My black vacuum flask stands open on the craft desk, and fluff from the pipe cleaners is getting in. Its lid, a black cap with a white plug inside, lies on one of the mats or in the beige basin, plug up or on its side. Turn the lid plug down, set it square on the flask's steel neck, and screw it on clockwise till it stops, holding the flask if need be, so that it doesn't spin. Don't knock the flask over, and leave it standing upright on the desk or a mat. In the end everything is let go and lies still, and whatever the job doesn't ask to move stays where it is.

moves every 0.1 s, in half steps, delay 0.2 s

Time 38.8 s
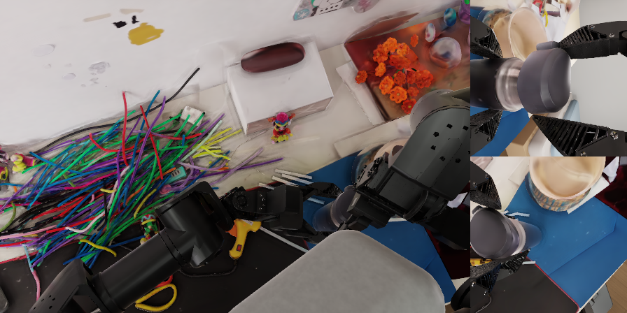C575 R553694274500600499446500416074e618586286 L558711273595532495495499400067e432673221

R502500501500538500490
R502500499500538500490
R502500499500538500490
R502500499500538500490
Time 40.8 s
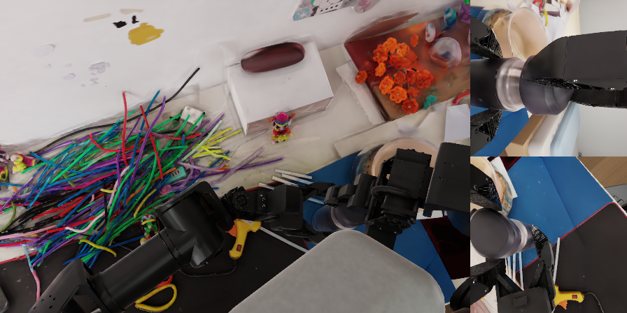C575 R553694274500600500406500535070e632600279 L558711273595531495495499400067e432673221

R501500496498500499493
R501500498498500499493
R501500498498500499493
hold
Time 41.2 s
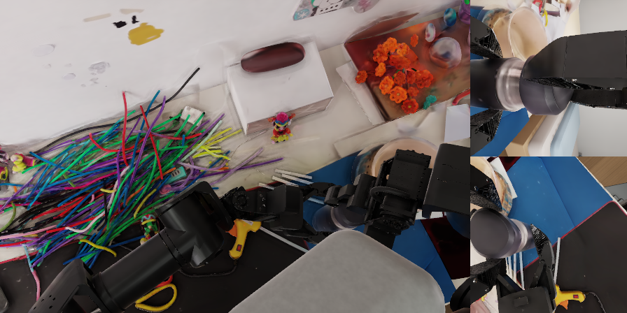C575 R553694274500600500407500536069e631599280 L558711273595531495495499400067e432673221

hold
hold
R501500498500500500525
R501500498500500500525
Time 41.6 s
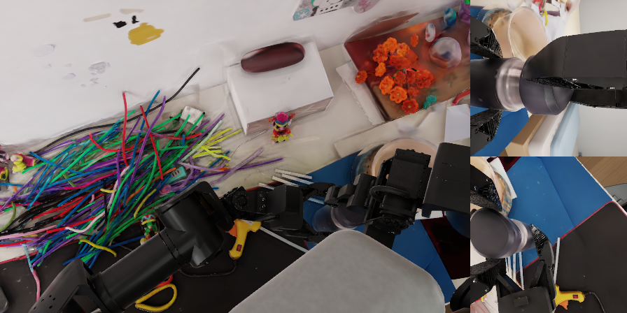C575 R553694274500600500407500536069e631599280 L558711273595531495495499400067e432673221

R500500500500500500521
R499500502500500500509
hold
hold
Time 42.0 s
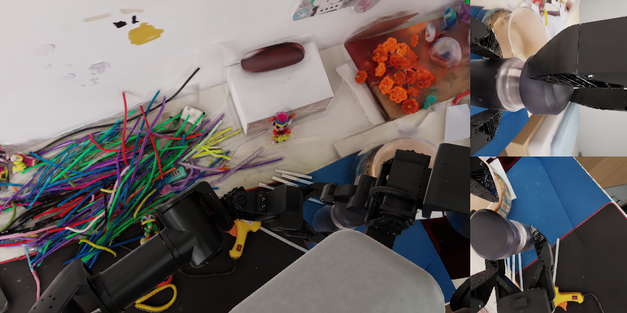C575 R553694273501600499407501536093e631599280 L558711273595531495495499400067e432673221

hold
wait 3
R500490500 L499502502502500501526
R500480500 L499502502502500501526
R498474501 L487500502500500500523
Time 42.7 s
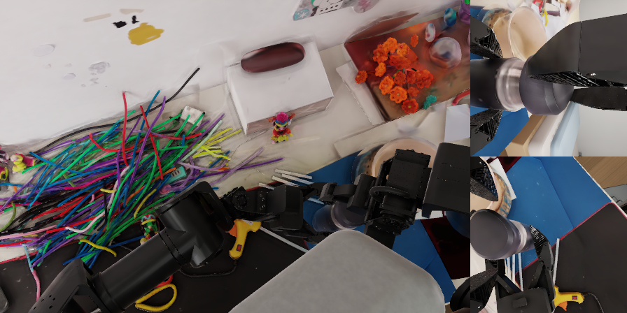C575 R553694273501600499407501536093e631599279 L558711273595532494494499400068e432673221

R498474501 L479480507502500499512
R498474501 L474480509
R498482501 L485480510
R498486501 L483482510
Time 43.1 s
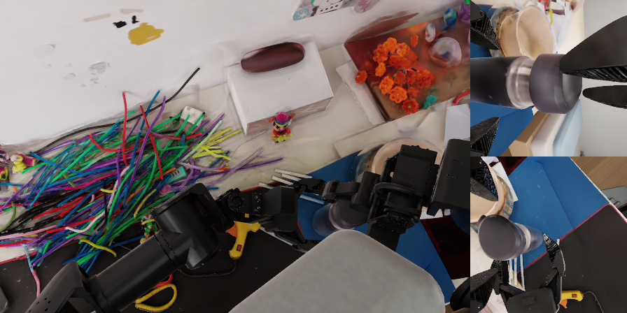C575 R553689273501600499407501536093e633599278 L555713272594533494494498400092e430673220

R500484500 L477478508
R500482500 L472480511
R498484501 L476480512
R498486499 L479480509
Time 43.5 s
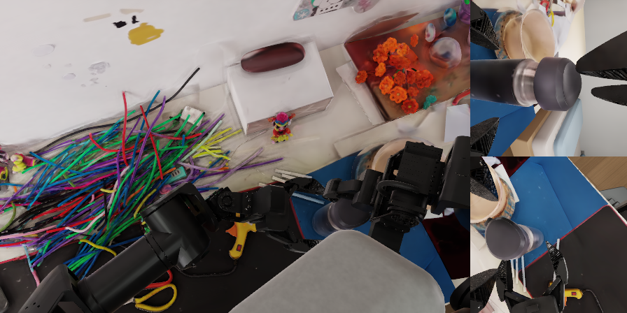C575 R553686273501600499407501536093e634599277 L550712272594534494494497400092e427671219

R500484500 L479474509
R500482500 L479468509
R498480501 L478466510e488494490
R498480501 L480468511e491496489
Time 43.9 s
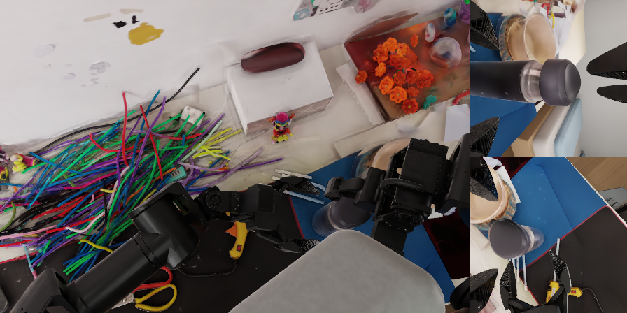C575 R553683273501600499407501536093e634598276 L545711273594533494494497400092e424669217

R499482502 L487466509
R499484502 L494462507
R499482502 L496456505
R499488502 L498464508
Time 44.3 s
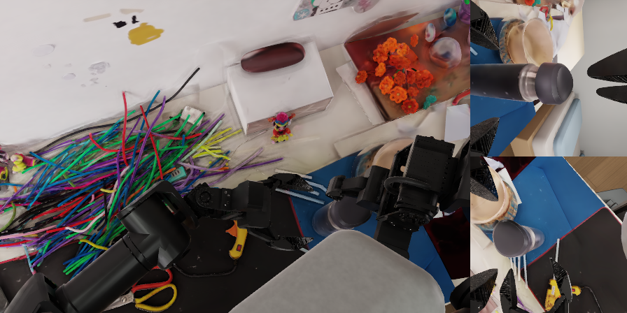C575 R553680273501600499407501536093e635598275 L541706273594533494495497400092e421668216

R499494504 L500478508
L502486507
L502488507
L502488507
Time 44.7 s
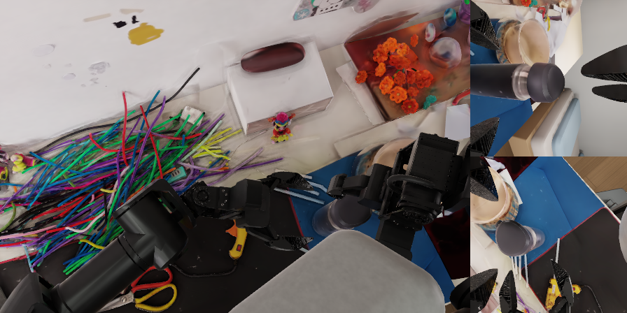C575 R553678274501600499407501536093e635598274 L541703273594533494494498400092e420667216

L502486507
L503488505
L501492502
L502496501
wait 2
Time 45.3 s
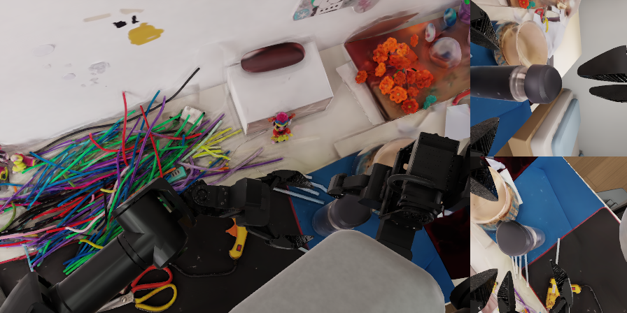C575 R553678274501600500407501536093e635598274 L541702274594533494495499400092e420667216

hold
hold
hold
hold
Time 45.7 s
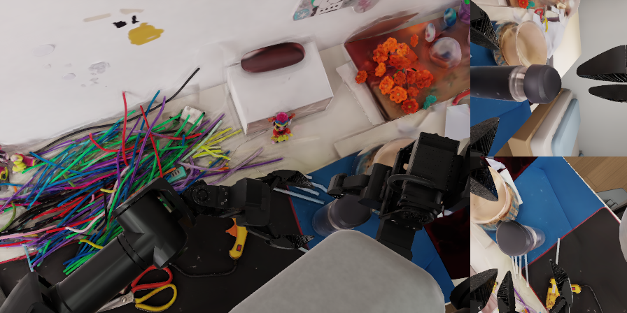C575 R553678274501600500407501536093e636598274 L541702274594533494494499400092e420667216

hold
hold
hold
hold
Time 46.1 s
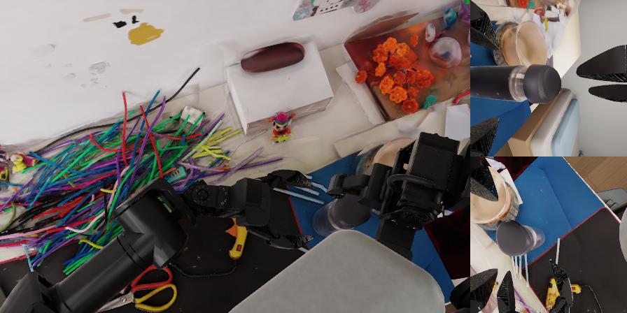C575 R553678274501600500407501536093e636598274 L541701274594533495494499400092e420667216

hold
hold
hold
hold
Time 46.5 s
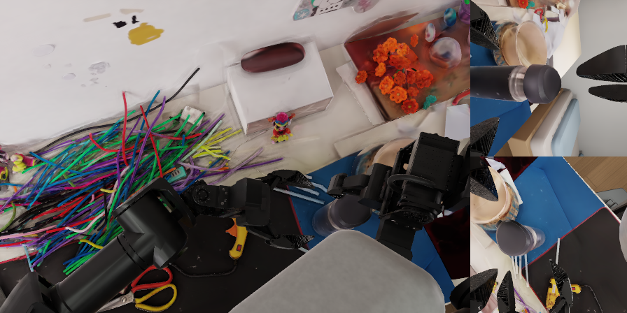C575 R553678274501600500407501536093e636598274 L541701274594533495494499400092e420667216

done
